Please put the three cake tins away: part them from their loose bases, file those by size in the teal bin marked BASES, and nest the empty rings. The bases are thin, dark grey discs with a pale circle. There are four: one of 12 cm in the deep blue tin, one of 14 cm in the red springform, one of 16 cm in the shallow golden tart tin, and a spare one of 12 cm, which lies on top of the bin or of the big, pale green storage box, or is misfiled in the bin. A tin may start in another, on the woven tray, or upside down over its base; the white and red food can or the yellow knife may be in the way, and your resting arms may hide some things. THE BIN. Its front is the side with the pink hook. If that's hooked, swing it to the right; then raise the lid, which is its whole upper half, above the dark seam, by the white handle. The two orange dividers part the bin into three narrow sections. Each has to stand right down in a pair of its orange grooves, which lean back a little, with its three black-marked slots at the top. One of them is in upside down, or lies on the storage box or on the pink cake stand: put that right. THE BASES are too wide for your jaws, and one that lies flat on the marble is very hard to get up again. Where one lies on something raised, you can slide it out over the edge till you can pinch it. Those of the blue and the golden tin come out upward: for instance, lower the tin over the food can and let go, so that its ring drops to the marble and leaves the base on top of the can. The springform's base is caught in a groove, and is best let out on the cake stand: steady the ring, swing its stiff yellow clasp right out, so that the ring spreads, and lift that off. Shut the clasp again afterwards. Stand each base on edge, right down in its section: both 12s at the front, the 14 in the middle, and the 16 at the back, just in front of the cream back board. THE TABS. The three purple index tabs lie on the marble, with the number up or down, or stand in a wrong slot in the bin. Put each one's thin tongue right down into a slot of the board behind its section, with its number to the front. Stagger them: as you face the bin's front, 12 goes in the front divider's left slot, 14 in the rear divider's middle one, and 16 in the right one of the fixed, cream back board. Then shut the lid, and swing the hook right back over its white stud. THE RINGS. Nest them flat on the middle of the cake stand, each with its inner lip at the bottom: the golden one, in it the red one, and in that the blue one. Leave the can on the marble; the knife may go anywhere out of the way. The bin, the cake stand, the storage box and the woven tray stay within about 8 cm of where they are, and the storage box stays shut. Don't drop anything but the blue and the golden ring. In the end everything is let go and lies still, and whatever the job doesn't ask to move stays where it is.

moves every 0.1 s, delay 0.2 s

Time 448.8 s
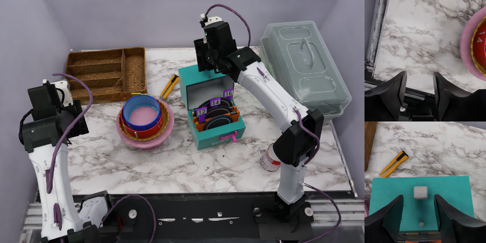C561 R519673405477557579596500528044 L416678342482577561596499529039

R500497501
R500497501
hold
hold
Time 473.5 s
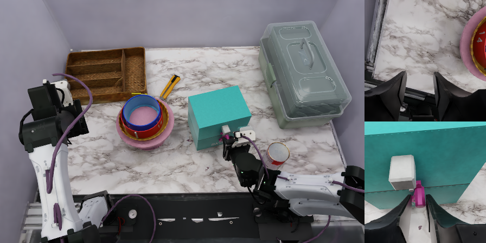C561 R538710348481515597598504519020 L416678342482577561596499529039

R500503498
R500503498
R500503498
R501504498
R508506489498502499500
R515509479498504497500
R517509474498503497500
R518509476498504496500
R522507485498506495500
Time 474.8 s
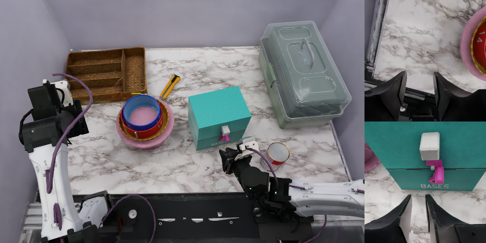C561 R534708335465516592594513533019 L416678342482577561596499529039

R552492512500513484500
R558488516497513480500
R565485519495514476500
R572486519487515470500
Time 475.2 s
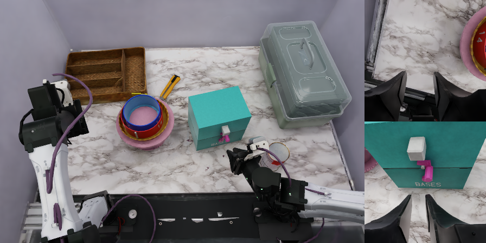C561 R541703334465516592593514533019 L416678342482577561596499529039

R577490516480515466500
R579490511470516467500
R578493506463516470500
R576492500458516479500
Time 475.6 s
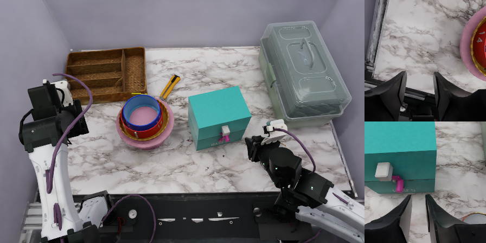C561 R556692341477527594597505522019 L416678342482577561596499529039

R574489494457517487500
R573483489463519496500
R569477486469521501500
R560481485478519501500
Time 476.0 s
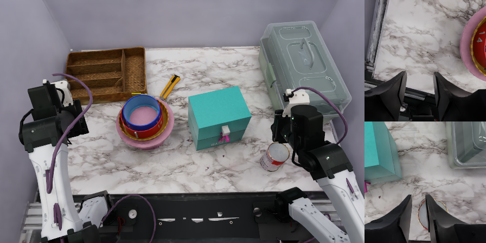C561 R576683346498559581600499503019 L416678342482577561596499529039

R552486485485518498500
R536496484489512495500
R526502484491508493500
R523504486492507492500
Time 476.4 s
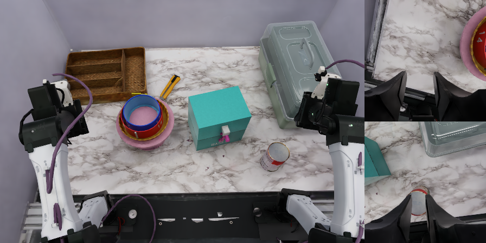C561 R590675347506572570599507485019 L416678342482577561596499529039

R523503488493507491500
R525502490494508491500
R525501491495508491500
R523501492496507491500
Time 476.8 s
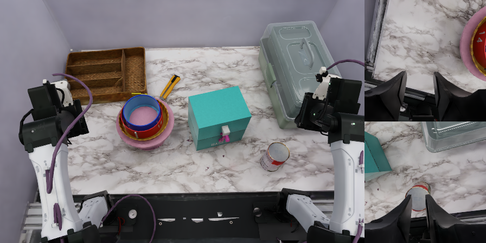C561 R590675346504574567599508485019 L416678342482577561596499529039

R518502493497506492500
R514501495497505493500
R511500497499504495500
R508499499499503497500
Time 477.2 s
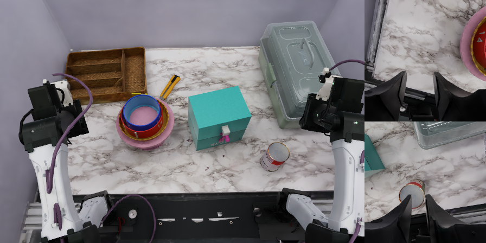C561 R593676344509576565598503482019 L416678342482577561596499529039

R504500500
hold
hold
R498500501
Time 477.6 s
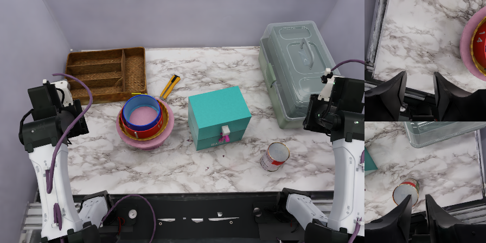C561 R596676343514576563598499479019 L416678342482577561596499529039

R498500501
R498500501
hold
R498500501
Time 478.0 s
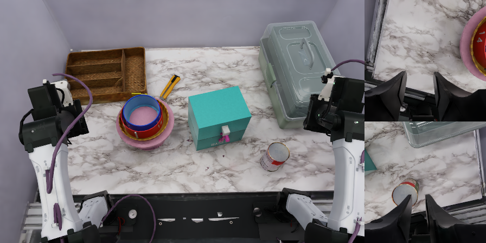C561 R596676343514576563598499479019 L416678342482577561596499529039

hold
hold
hold
hold
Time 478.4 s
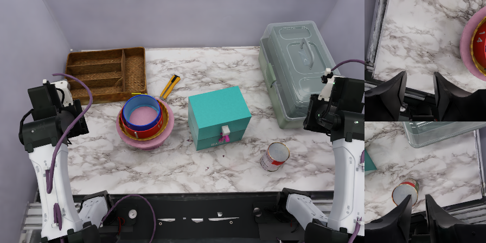C561 R596676343514576563598499479019 L416678342482577561596499529039

hold
hold
hold
hold
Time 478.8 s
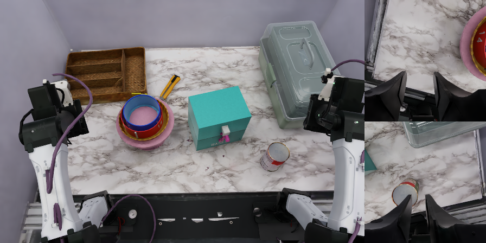C561 R596676343514576563598499479019 L416678342482577561596499529039

done
